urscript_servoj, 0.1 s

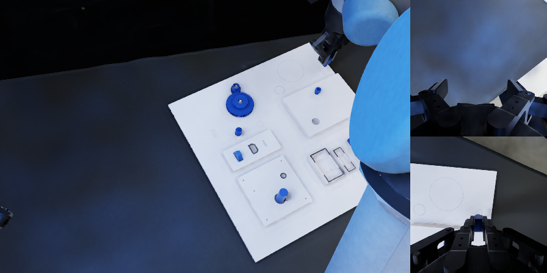R joints -204 -63 99 -126 -90 -44, 610 -378 64, -1 0 -100, 34 -94 0, 11. L joints -205 -116 115 -89 -91 19, 334 241 304, -1 -1 -100, -68 -73 1, 85. Camera 148 -1 748, 43 -9 -90, -21 -98 0
servoj([-3.5668, -1.0923, 1.7307, -2.2009, -1.5729, -0.7745]) # right
rq_move(221) # right
servoj([-3.5715, -2.0174, 2.0108, -1.5593, -1.5830, 0.3245]) # left
rq_move(0) # left

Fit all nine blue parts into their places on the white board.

servoj([-3.5667, -1.0963, 1.7282, -2.1993, -1.5729, -0.7738]) # right
rq_move(255) # right
